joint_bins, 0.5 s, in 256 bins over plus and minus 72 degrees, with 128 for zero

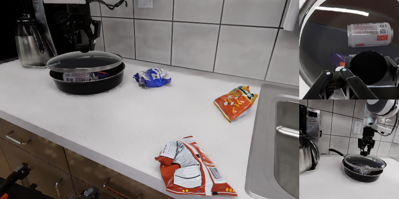R joints 25 21 -12 -104 5 121 -1, 601 157 140, -7 -1 -100, -17 99 0, 59. Camera -10 -328 323, 82 31 -47, 35 -94 -1

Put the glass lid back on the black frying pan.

129 127 128 124 128 134 128 53
